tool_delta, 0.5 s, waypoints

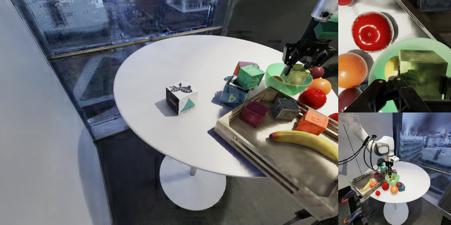R 435 303 485, 1 100 -3, -98 1 18, 46. Camera 406, 1 72 69, 100 -2 0

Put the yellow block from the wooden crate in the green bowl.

R499500516499497501460
